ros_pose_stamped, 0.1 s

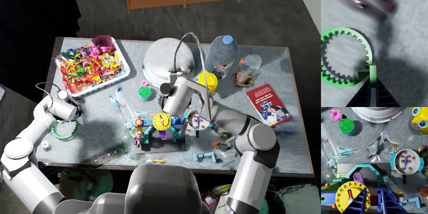R 483 -63 365, 41 4 -91, 12 -99 1, 24. L 478 426 139, 27 13 -96, 45 -89 1, 9. Camera 39 -12 1326, 40 0 -91, 5 -100 2
right_pose: {position: {x: 0.4827, y: -0.0625, z: 0.3649}, orientation: {x: -0.976, y: -0.062, z: -0.211, w: 0.008}}
right_gripper: {position: 0.0238}
left_pose: {position: {x: 0.4776, y: 0.4262, z: 0.1389}, orientation: {x: -0.962, y: -0.230, z: -0.146, w: 0.031}}
left_gripper: {position: 0.0090}

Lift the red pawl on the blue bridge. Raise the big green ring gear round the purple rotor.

right_pose: {position: {x: 0.4792, y: -0.0629, z: 0.3728}, orientation: {x: -0.976, y: -0.063, z: -0.210, w: 0.008}}
right_gripper: {position: 0.0243}
left_pose: {position: {x: 0.4776, y: 0.4264, z: 0.1387}, orientation: {x: -0.962, y: -0.230, z: -0.146, w: 0.031}}
left_gripper: {position: 0.0000}
